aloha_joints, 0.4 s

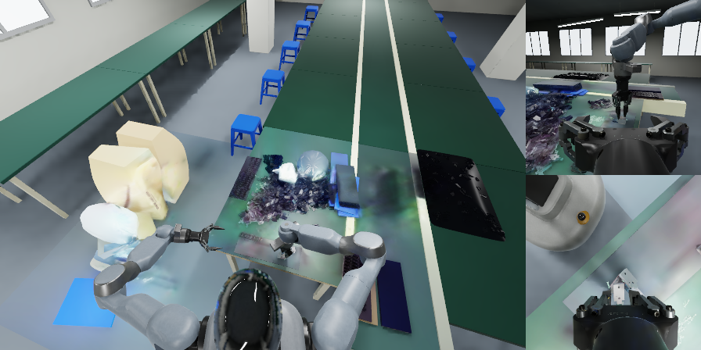R joints 19 51 -78 98 1 -28 -62, 414 -134 18, 0 0 -100, 85 52 0, 29. L joints -2 -26 64 -70 -76 -30 76, 438 193 183, 0 -99 -17, -100 0 0, 103. Camera -45 -37 1284, 64 2 -77, 1 -100 -2
[-0.031, -0.460, 1.111, -1.217, -1.329, -0.529, 1.332, 1.00, 0.335, 0.893, -1.353, 1.711, 0.011, -0.495, -1.080, 0.28]

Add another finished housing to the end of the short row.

[-0.027, -0.505, 1.126, -1.294, -1.271, -0.513, 1.199, 0.85, 0.334, 0.893, -1.353, 1.711, 0.009, -0.495, -1.075, 0.12]
